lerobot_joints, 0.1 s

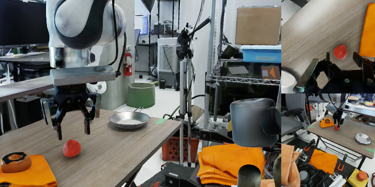R joints 7 39 0 -106 -1 144 41, 631 90 58, 0 0 -100, 54 84 0, 66. Camera 176 588 320, 46 -86 -23, -88 -47 0
{"j1.pos": 7.3, "j2.pos": 38.5, "j3.pos": 0.4, "j4.pos": -105.9, "j5.pos": -0.7, "j6.pos": 144.4, "j7.pos": 40.7, "grip.pos": 75}

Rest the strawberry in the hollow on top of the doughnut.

{"j1.pos": 7.3, "j2.pos": 42.1, "j3.pos": 0.4, "j4.pos": -103.8, "j5.pos": -0.7, "j6.pos": 146.1, "j7.pos": 40.6, "grip.pos": 75}
